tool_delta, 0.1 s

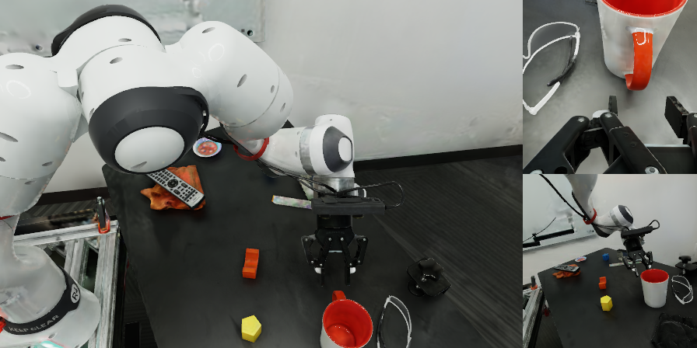R 156 724 356, 0 64 -77, -100 -1 -1, 49. Camera 784, 0 74 67, 100 0 0

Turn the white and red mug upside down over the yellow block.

R500500531500500500501
